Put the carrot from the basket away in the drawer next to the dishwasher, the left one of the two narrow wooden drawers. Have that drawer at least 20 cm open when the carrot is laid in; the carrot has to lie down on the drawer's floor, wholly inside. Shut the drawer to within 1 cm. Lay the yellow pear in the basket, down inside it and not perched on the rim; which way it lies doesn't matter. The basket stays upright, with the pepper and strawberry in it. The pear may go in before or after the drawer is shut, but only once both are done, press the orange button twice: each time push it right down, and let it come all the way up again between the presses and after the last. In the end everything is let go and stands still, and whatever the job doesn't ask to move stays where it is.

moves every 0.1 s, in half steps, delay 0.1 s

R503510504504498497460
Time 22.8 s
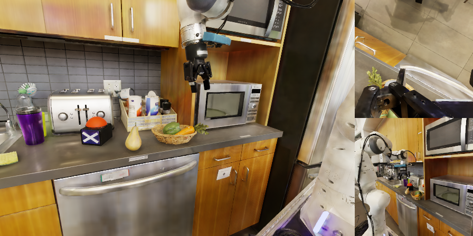C516 R523520407520598491440505420087e610439351

R506518507507496496460
R516544519518492490460
R523568530528488486465
R533600542539484480475
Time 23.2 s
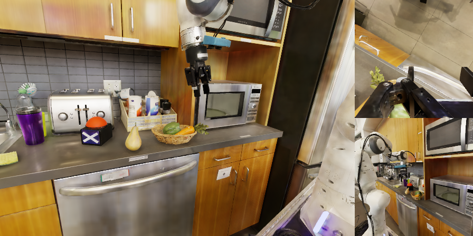C516 R525525410524597497444512418057e610439351

R541624551546482474484
R546640556551480471493
R547648560553480468500
R546648562555480468500
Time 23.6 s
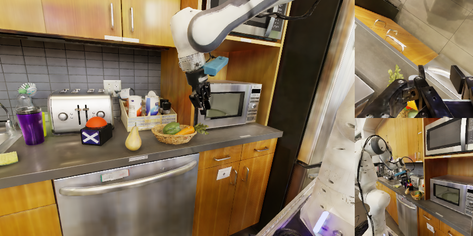C516 R533544419538589524456540419041e606440353

R544648564553480468500
R544648562553478470500
R545648560552478473500
R548650551550474475500
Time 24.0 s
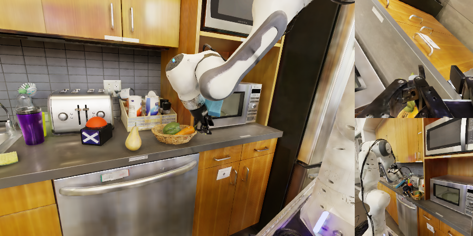C516 R541566429548570553476569431041e595443362

R548650545550472477500
R550648534551468481500
R558642531553466481500
R559630537550468483500
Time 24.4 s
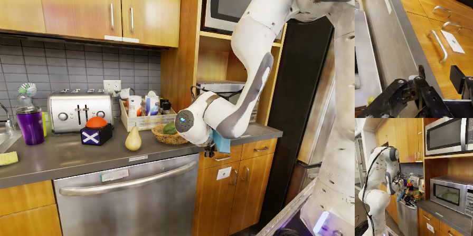C516 R551588435544548576495586449041e580453375

R557620545546470484500
R549596559538476488500
R541578569531480491500
R527554572523486495500
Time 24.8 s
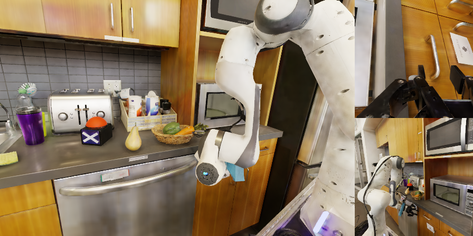C516 R561605441535529589509594466041e565467385

R519536572518492498500
R511520563514494499500
R506512556512496499500
R504506546510498500500
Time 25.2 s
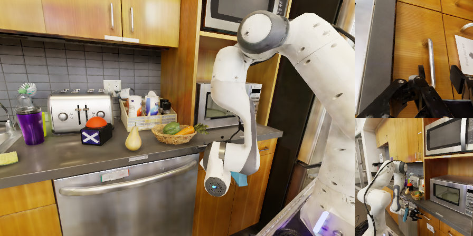C516 R565610450532524592512595471041e560476390

R504504540508498500500
R503502534507498503500
R504502530
R505500525
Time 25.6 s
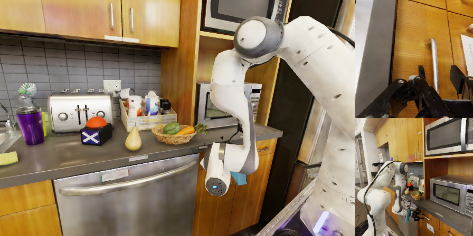C516 R565611454531522593513596474041e560477391

R505500522
R504500518
R501502514
R501502512
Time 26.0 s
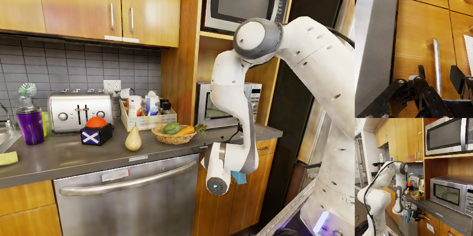C516 R566611455531521593513596474041e560478392

R501502512
R502502510
R504500507
hold
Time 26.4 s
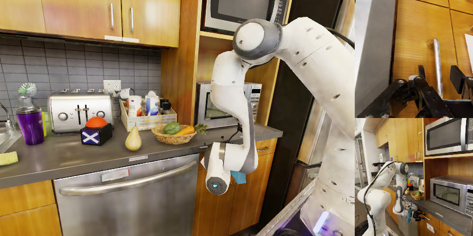C516 R566611457531521593511596475041e560478392

hold
hold
hold
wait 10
R498500498500500498460
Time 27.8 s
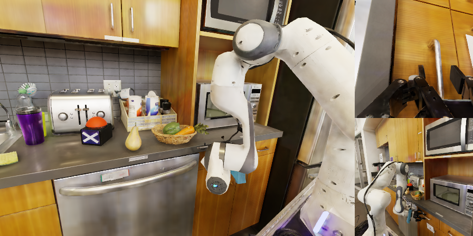C516 R566611457531521593511596475041e560478393

R500500500500500498460
R500500498500500498461
R500500498500500498471
R504500491500500498480
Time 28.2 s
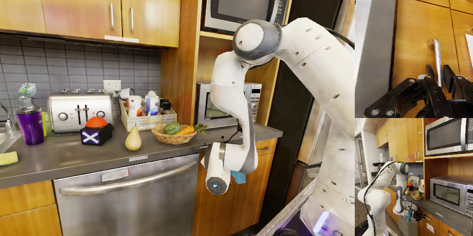C516 R566612457531521593511596475011e560479393

R507496484500500498489
R517494464498500498492
R526496441493500497492
R545496401482502492492
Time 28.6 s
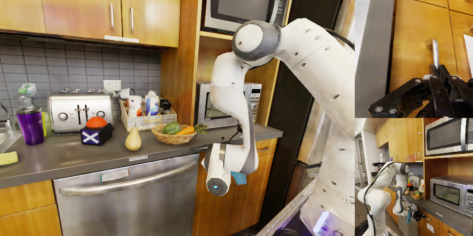C516 R567612455530521593512596475009e560478392

R562498366471502488492
R575498339456502483492
R579500324444502477492
R583500319435502475492
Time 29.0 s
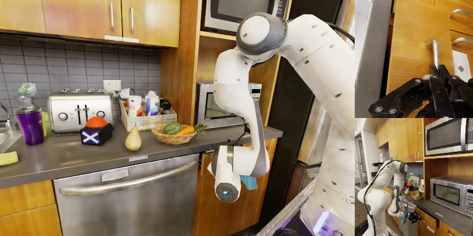C516 R574612438532529590519591464009e562473389

R583502319431502474492
R575502333438502476492
R568502347445502481492
R553502383461502488492
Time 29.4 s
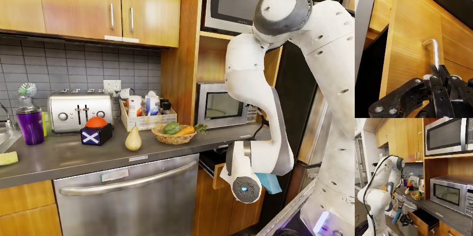C516 R585612415538547580529576442009e567464383

R539502412472502492492
R523500446481502496492
R513500467485504497492
R508500478487504499492
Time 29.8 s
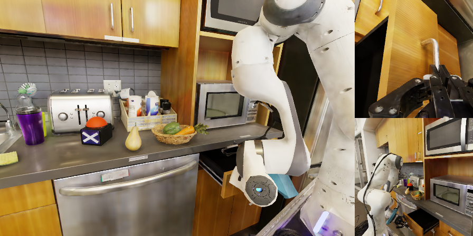C516 R589612406538551577532571437009e568461380

R506500482487504499492
R506500482487504499492
R506500482487504499492
R507500484490504500492
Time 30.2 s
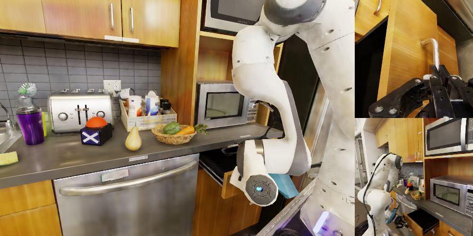C516 R589612406539552576532569436009e569460379

R505500485492504500492
R504500489494504499492
R502500491
R499500496
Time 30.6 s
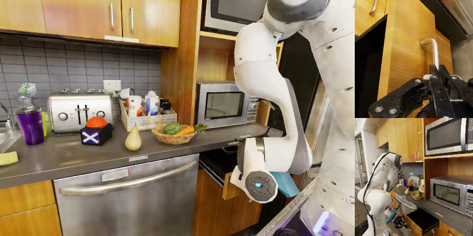C516 R590612404540555573531567433009e570459379

hold
hold
hold
hold
R498500502500500502518
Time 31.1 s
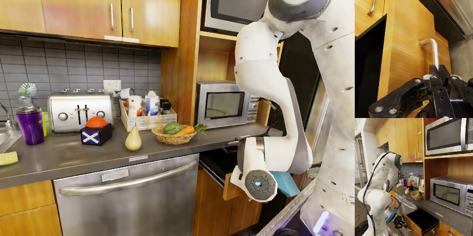C516 R590612404541555573531567432009e571459379

R498502502500500502518
R495496497500500502517
R495490495502500502509
R486478482
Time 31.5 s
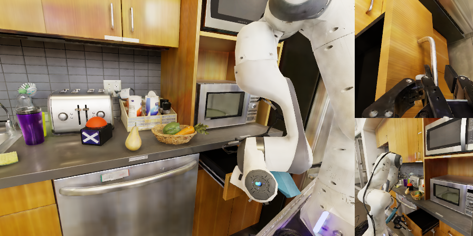C516 R589612403540556572531566431026e571458378

R477468470
R456452446504498497500
R438438427
R422432420504494497521
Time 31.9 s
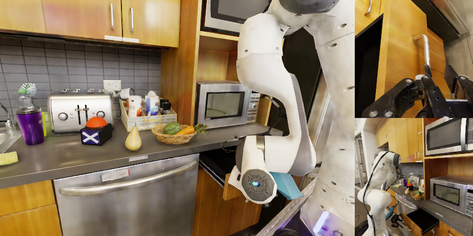C516 R585608394543557570529565430026e573455372

R413430424505494497521
R410428451505494497519
R411430476503494495510
R399422517495494497500
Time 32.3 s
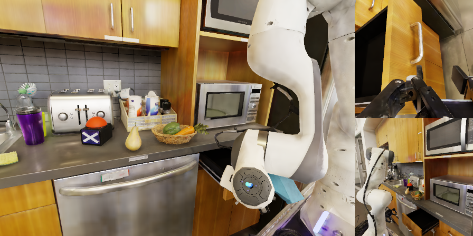C516 R572600381541558570530564429048e579449361

R389414548489494496500
R383406586481494498500
R380402609476492501500
R384406629472492502500
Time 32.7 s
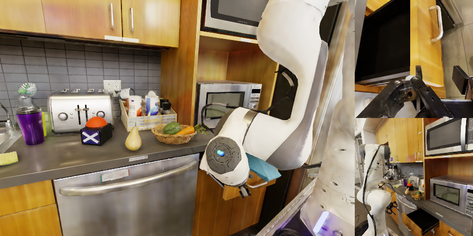C516 R555588389539565566533557425048e590444356

R392410637470492502500
R397418640468492503500
R399426640466492503500
R399432640465492501500
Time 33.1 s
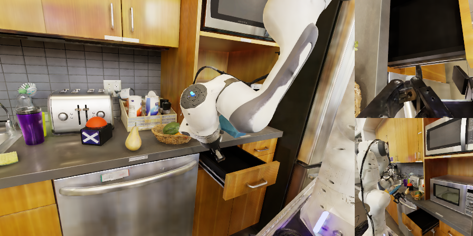C516 R538574409533576556536545418048e599441354

R399436640464492502500
R398442638462490502500
R396452638461490500500
R406470626463490500500
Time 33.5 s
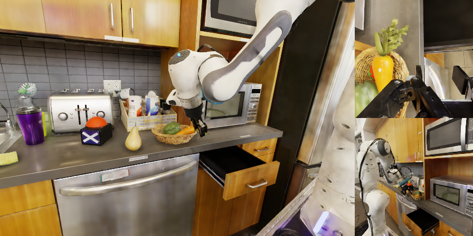C516 R523560428527586544540532414048e599441359

R418484613465492499500
R442504586471494496500
R462514563476496493500
R481522537482500492500
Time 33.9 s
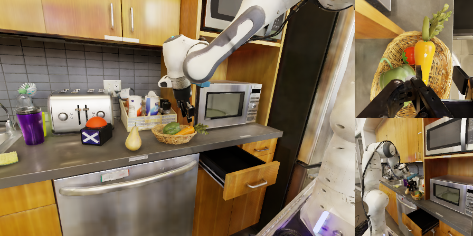C516 R512554442520592534544522413048e595444367

R494524520488502490500
R502524512492504489500
R508522511494504489500
R512522510496504489500
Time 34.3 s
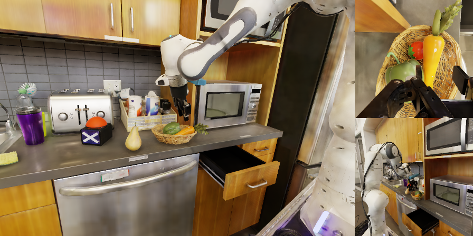C516 R510554444519593531545520413048e593445370

R512522508496504489500
R508520509496504491500
R504516507497502495500
R501508506
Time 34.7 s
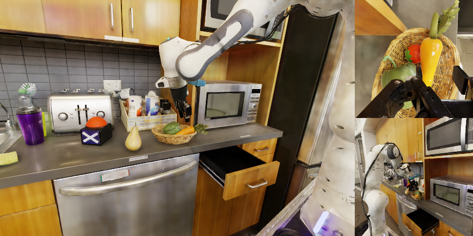C516 R511557444524593528544516412048e592446372

hold
R500496500
R502494498
R502494500
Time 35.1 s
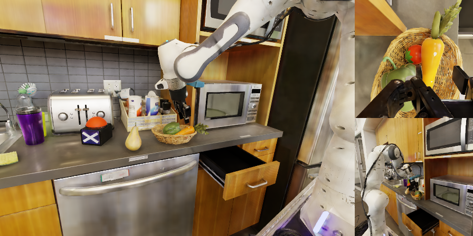C516 R511558445524593528544515412048e590447374

R504496501
R504496501
R504496501
R504496501
R504496499
R504496499
R504498499
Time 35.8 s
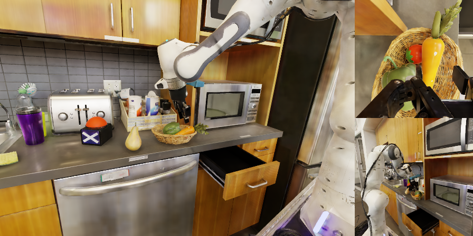C516 R511557445524593528544515412048e591447373

R504500499
R504502497
R505502497
R504502497
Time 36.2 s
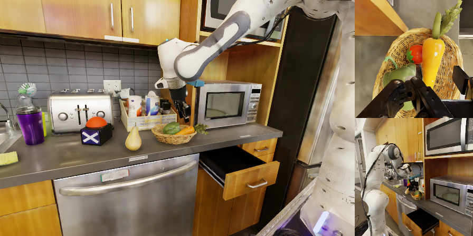C516 R511557445524593528544516412048e591446373

hold
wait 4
R501512504
R504522507500502500500
R509546514
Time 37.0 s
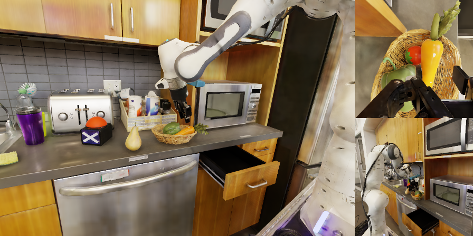C516 R512557445525593529545515412048e591446373

R511566522500504502500
R507578525
R503580524501504504500
R498572521501504504500
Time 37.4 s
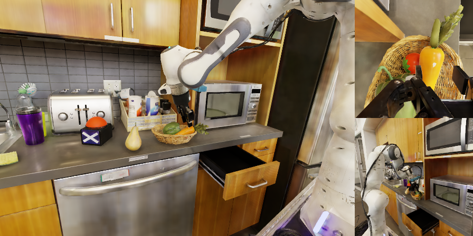C516 R516565447526592529545515412048e590447375

R494560520501504506500
R491548516499504506500
R491540516499504506500
R491534514501504506500
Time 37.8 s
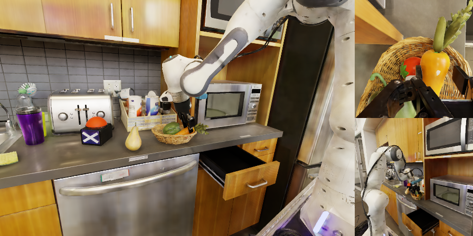C516 R517571449526592529545514412048e588449378

R490530512501504506500
R489526508501504506500
R489522506501504506500
R487518507501504506500
